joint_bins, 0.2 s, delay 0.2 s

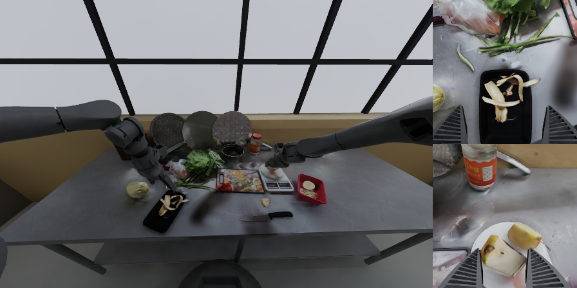R joints 61 -49 -152 -99 131 1 -34, 667 -359 101, 60 -15 -79, -12 -99 10, 70. L joints -60 75 118 -114 -134 64 43, 448 286 168, 15 -6 -99, -35 -94 0, 119. Base. Camera 53 24 672, 84 0 -54, 0 -100 0

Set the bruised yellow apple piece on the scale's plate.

128 128 128 128 128 128 128 141 128 128 128 128 128 128 128 253 128 128 128
